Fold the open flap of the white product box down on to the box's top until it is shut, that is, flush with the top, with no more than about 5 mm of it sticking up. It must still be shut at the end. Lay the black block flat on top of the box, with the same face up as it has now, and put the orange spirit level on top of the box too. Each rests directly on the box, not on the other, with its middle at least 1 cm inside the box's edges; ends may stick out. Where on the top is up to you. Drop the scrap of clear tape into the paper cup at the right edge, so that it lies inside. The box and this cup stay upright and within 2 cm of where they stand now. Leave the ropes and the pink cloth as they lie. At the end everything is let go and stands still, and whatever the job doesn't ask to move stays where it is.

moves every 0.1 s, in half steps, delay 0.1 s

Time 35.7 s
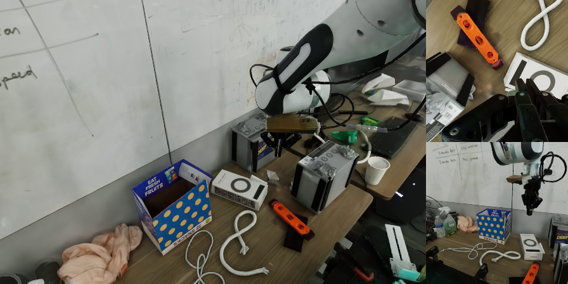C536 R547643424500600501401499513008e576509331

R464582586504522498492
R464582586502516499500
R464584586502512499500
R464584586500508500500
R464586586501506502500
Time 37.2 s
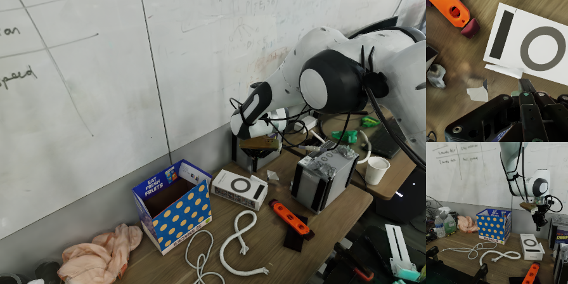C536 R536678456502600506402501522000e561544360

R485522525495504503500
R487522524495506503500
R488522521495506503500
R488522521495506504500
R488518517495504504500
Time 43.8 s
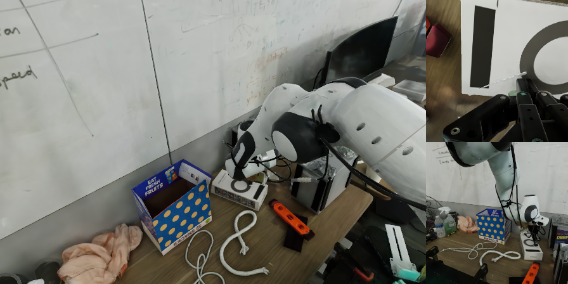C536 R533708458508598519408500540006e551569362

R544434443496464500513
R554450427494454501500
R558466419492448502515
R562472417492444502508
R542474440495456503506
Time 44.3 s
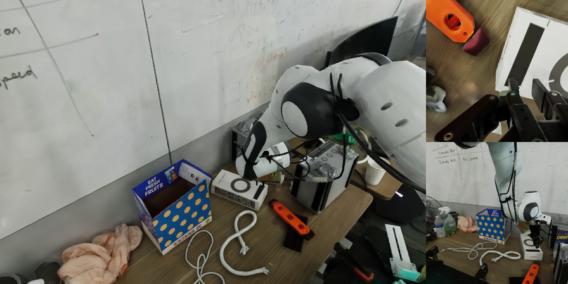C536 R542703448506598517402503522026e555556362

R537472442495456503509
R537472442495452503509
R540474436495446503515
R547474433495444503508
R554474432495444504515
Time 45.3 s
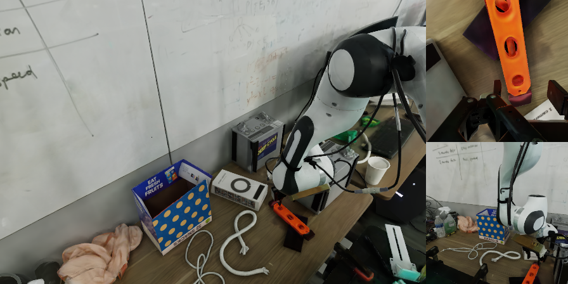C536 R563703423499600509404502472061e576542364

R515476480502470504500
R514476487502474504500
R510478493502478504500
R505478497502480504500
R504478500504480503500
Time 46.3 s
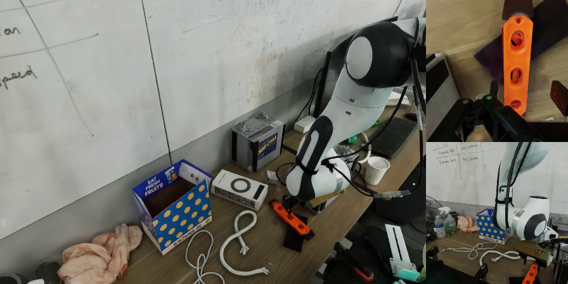C536 R569703414498600506411500455064e583539364

R494480516504490503500
R493480519506490504500
R493480519505490502500
R496482515504492503500
R498488510
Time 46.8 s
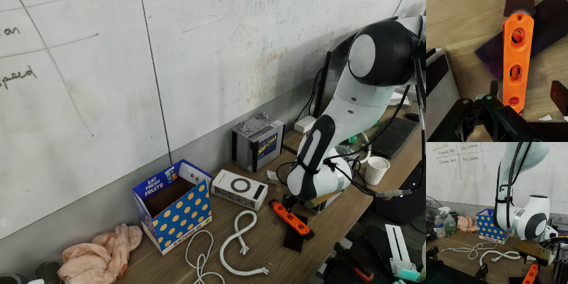C536 R569701415497600507412500452064e584539364

R499494503
hold
R500502496
R498504496
hold
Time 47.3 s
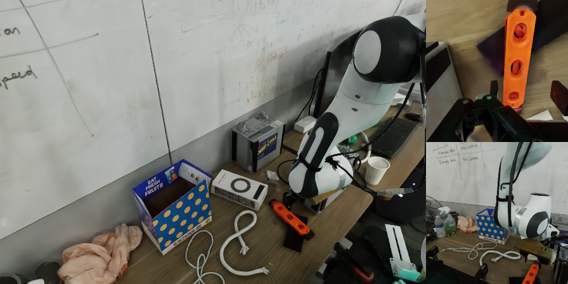C536 R569700416495600508413500450064e586538363

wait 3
R497528504
R496554506
R495574509
R493590517
R493590523
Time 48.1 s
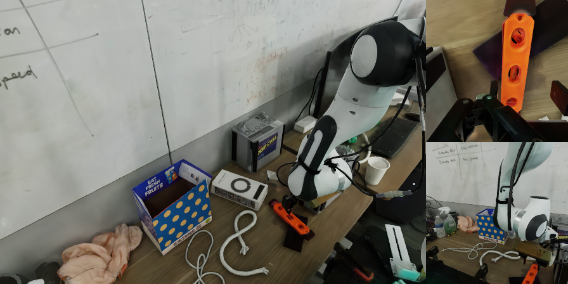C536 R568704414495600506413499450064e586541365

R495584527
R498576528506502499500
R500570527506502499500
R501554524506502499500
R501538524506502499500
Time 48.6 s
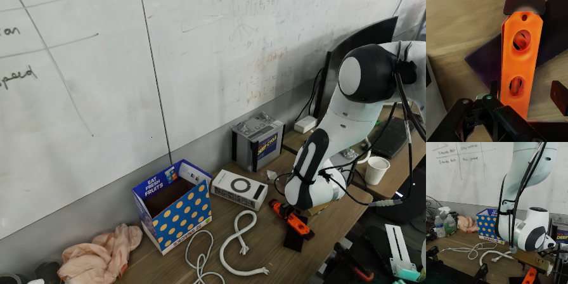C536 R567715415495600505413498450064e584550369

R501526521506502499500
R501518521505502497500
R502516519505502497460
R502514514505502497460
R500512509504504498460
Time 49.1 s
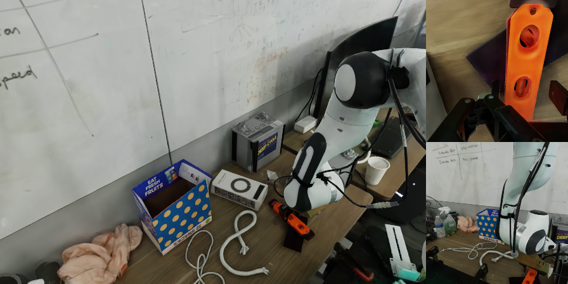C536 R567718417496600506414499450056e584554370

R499508503502504499460
R498504501500504500460
R502502499500504500461
R502502499498502501461
R502502499498502501461
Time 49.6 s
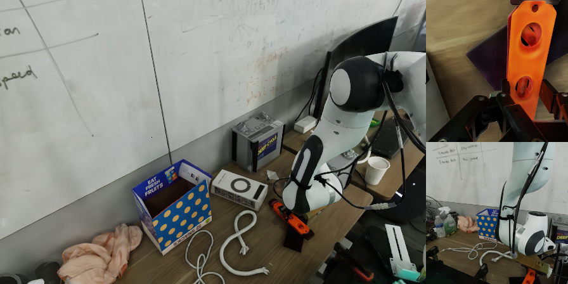C536 R567719418496600508413501451040e582555371

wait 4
R503470496
R504440494
R506394490
R505350487
R492330488498502501490
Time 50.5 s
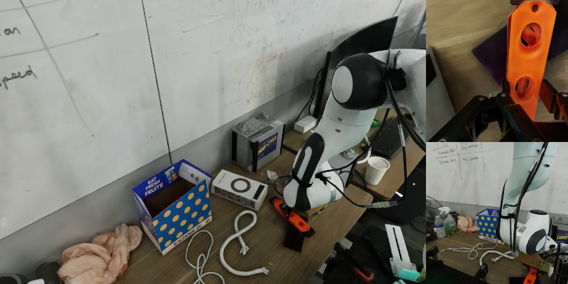C536 R568715420496600509412501452040e583552370

R490358483
R481366483496506500490
R472400487497522499490
R462424496498536501490
R452448510500544500490
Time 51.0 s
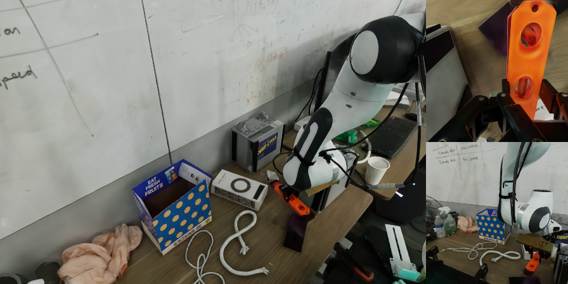C536 R566696423496599511409501459040e583537363

R447466519502548499490
R444476531502550499490
R440482542504550498490
R440490551504550498490
R440498556504552498490
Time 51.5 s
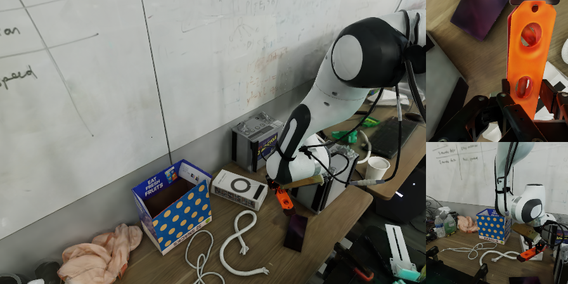C536 R555692429498599514401500489040e572536359

R441502557504552500490
R440504560504552500490
R440504560504552500490
R441504562504552500490
R444508558504552500490
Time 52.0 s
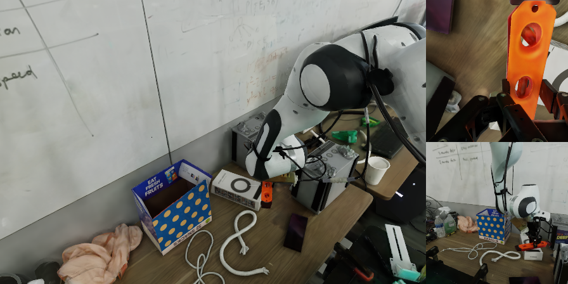C536 R544693439503598518403499522040e559543358

R447512557504552498490
R460522546504540498490
R467532538502528499490
R482542527501516497490
R493544519499508498490
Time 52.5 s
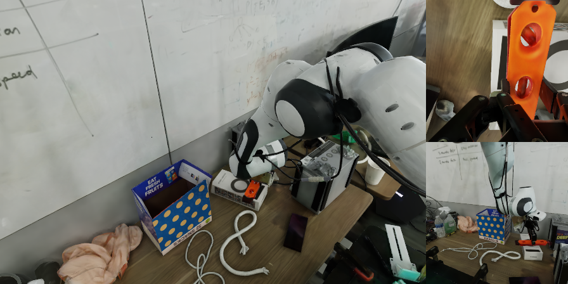C536 R535698447507598520412497547040e549552356

R500538513
R501522511
R499514512
R499506512
R499506512
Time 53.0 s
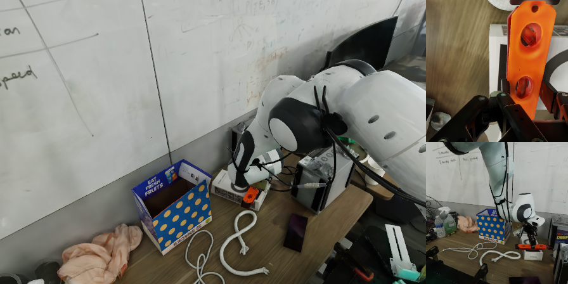C536 R535706447509598519412498548040e547560358

R498506510
R500508509
R497508508
R499504507
R499502507
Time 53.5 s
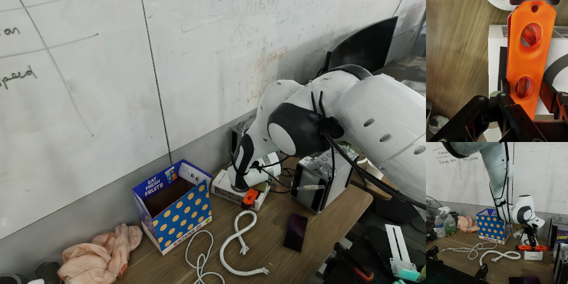C536 R535708448509598519412499548040e547562359

R499500507
R499500507
R499500507
R498500505
hold
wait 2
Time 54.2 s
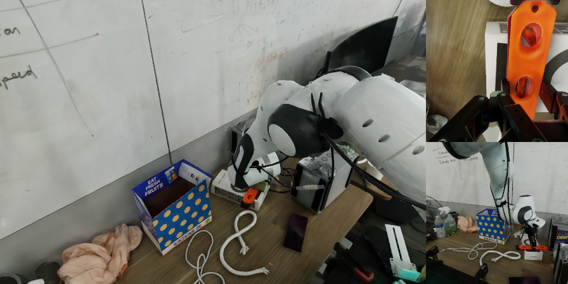C536 R535708449509598520413498549040e547563359

R498500496
R500500496
R500500496
R500500496
R500500496
R500500496
R500500496
R500500496
R500500496
R500500496
R500500496
R500500496
R500500496
R500500496
R500500496
R500500496
R500500496
R500500496500500500525
R500500496500500500525
R500500496500500500525
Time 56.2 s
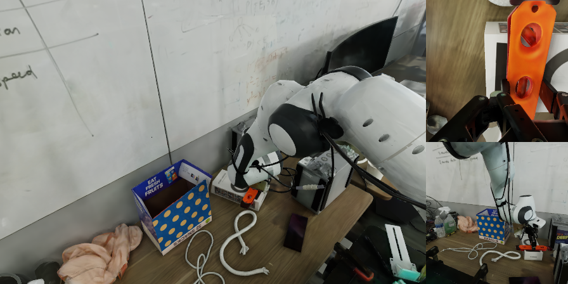C536 R535709449508598519413498549043e547563359

R501496502502500499518
R503492512502500499509
R504490513
R504490513
R503490512
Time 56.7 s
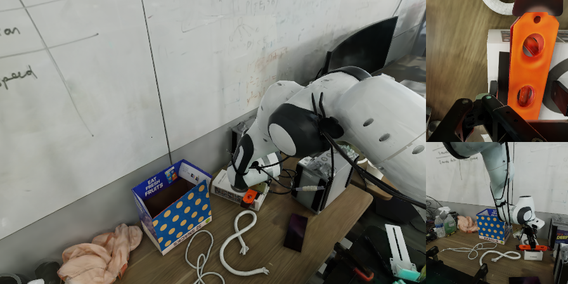C536 R535710447508598518413499549065e547563359

R501492511
R499494507
R497496504
hold
hold
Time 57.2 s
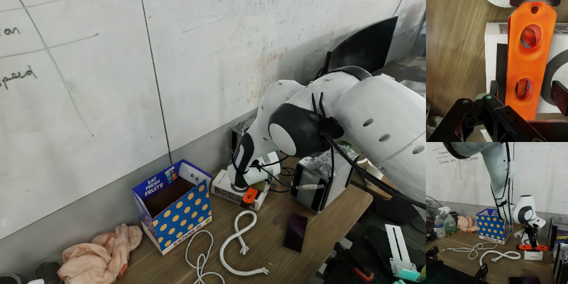C536 R535708449508598519413498549064e548563359

R500468496
R500438496
R516414477498498501500
R534400450494498501500
R554432423489496501507
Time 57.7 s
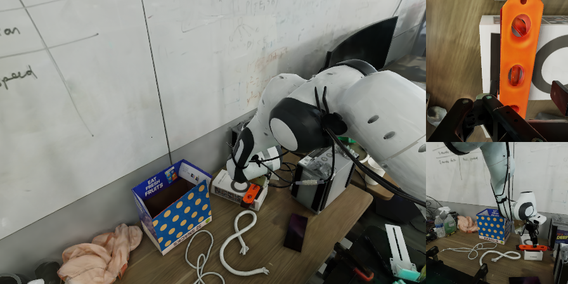C536 R535702450508598520413497549064e548559358

R568466405487494502507
R572498396486492502505
R551510418491494504500
R546514425494494505500
R544516425495494507500
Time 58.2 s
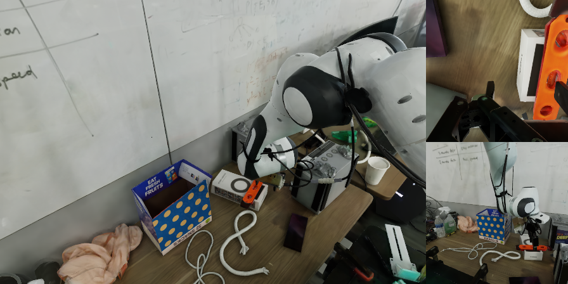C536 R546697438508599513413501548071e553547357

R548516419495492507500
R536510436497494508500
R540508436497494508509
R543508433497494508509
R549512423495494507507
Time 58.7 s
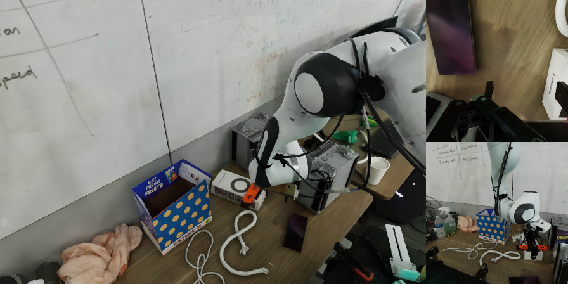C536 R554702427506599508411502546077e559544359

R537506438496494506500
R538506437496494506505
R534504441496494506505
R534506441496494506500
R534504446496494506500
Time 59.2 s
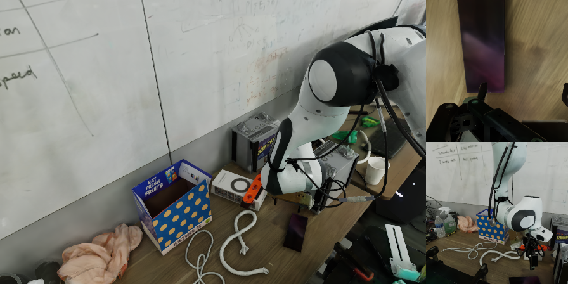C536 R564706415504600502411502545085e566543361

R526502457499494507500
R520498464501494506500
R514496469502494504500
R511496472502494504500
R507496477502494504500
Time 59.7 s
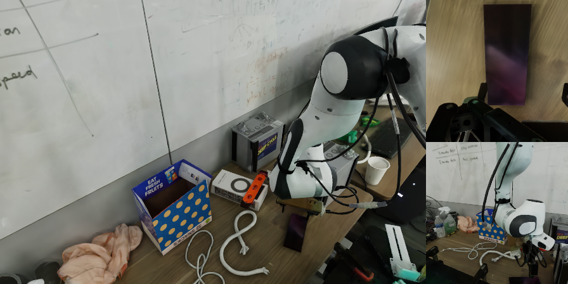C536 R569707409502600499410502544085e572542363

R505496478502494504500
R507496479504496503500
R510496480504496503500
R507496481504496503500
R503494488504494503500
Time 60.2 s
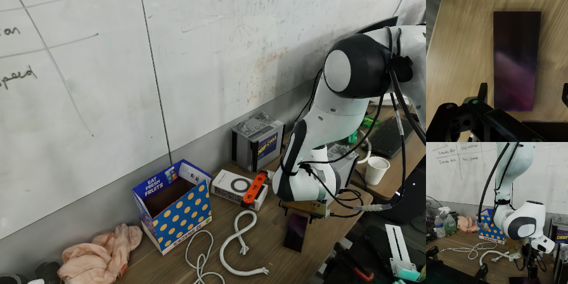C536 R570708406502600498410502543085e573542363

R500492491504494503500
R497492495504496503500
R497492495504496503500
R497492495504496503500
R497492495
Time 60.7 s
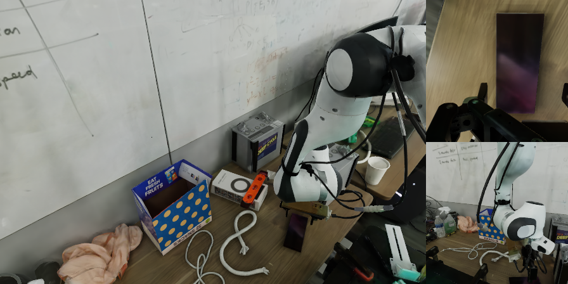C536 R571708405501600498410502543085e574542364

R500494496
R501496497
hold
hold
hold
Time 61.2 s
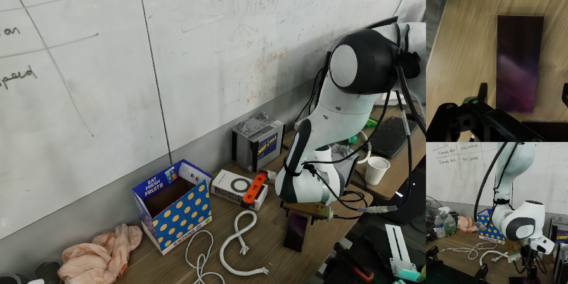C536 R571707405500600500409500541085e576541364

hold
R498528501
R497554499500502500500
R499570498
R499584503502504499500
R500584509
R499582512
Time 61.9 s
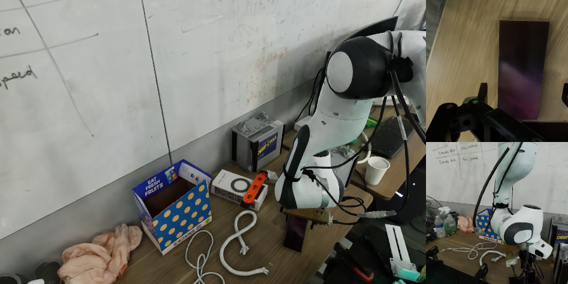C536 R571713403500600499409500541085e575545366

R498576514
R498572514
R498556514
R498542514
R498532514
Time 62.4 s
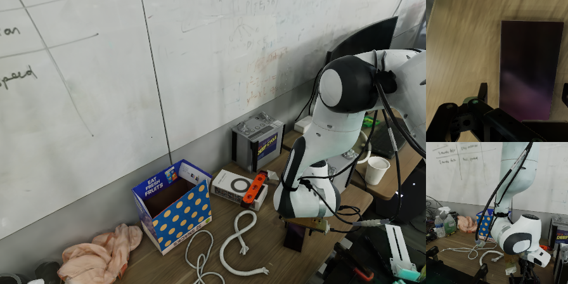C536 R571721403500600500409501542085e575554369

R497524512
R498520510500504500460
R498514505500502500460
R499508503500502500460
R500502500500502500460
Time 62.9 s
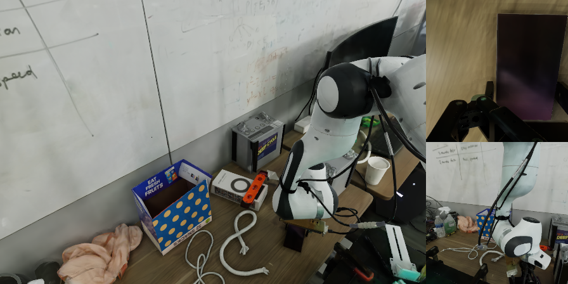C536 R570725404500600500409500542069e575557370

R499496498500502500460
R501492497500502500460
R501492497500502500460
R501492497
R501492497
R501492497
R501492497
R501460497
R501428497
R496384500
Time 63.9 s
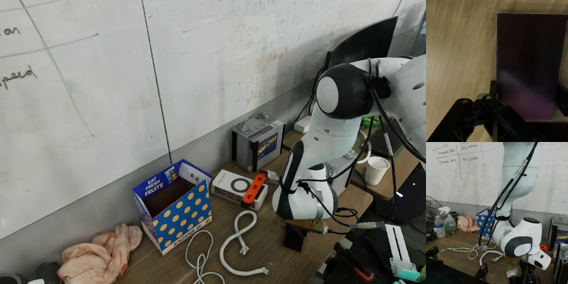C536 R570724405500600500409500542065e575556369

R493346499
R466344517496508500490
R442354532493516499490
R427394542492518497490
R420432545494518496490
